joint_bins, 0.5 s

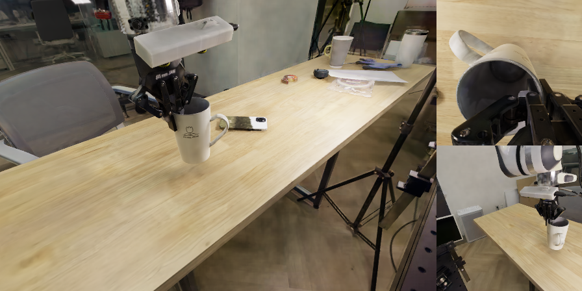R joints 2 27 1 -127 -11 155 13, 551 22 143, 1 -7 -100, 1 100 -7, 6. Camera 214 208 351, 61 -54 -58, -69 -72 -5

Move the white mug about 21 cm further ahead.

127 154 129 180 132 102 122 0
